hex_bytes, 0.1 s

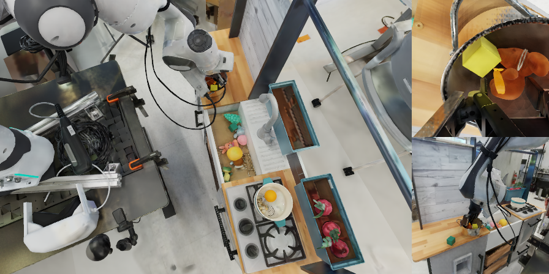R 43 848 552, 19 95 24, -63 -7 77, 50. Camera 883, 0 95 32, 100 0 0

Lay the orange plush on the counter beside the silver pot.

800800800800800800720
